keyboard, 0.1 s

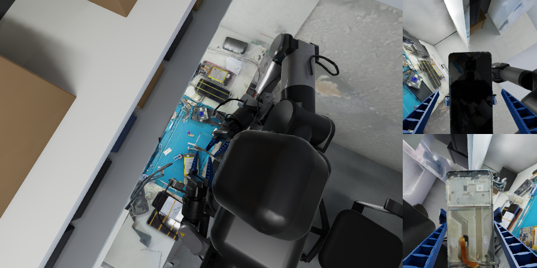R 38 745 45, -68 -17 -71, -45 87 22, 76. L 7 735 26, 15 -17 97, 45 -86 -22, 101. Camera 940, 0 99 16, 100 0 0

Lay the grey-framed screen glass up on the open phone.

R> x11 L> w1
